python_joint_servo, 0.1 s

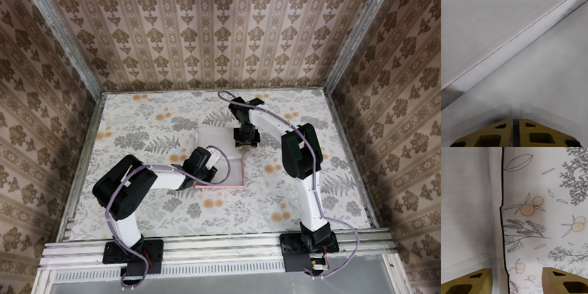R joints 27 128 105 -67 2 29, 389 -115 50, 1 -3 -100, -5 -100 3, 31. L joints -42 103 43 12 -2 0, 309 32 15, 50 -41 -76, -65 -76 -1, 0. Camera -146 25 935, 52 -3 -86, -5 -100 1
right.servo_j([0.469, 2.236, 1.834, -1.164, 0.031, 0.508])
right.gripper.move(0.031)
left.servo_j([-0.737, 1.803, 0.750, 0.202, -0.036, -0.008])
left.gripper.move(0.000)

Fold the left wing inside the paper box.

right.servo_j([0.477, 2.241, 1.799, -1.130, 0.000, 0.517])
right.gripper.move(0.032)
left.servo_j([-0.743, 1.829, 0.723, 0.189, -0.009, 0.006])
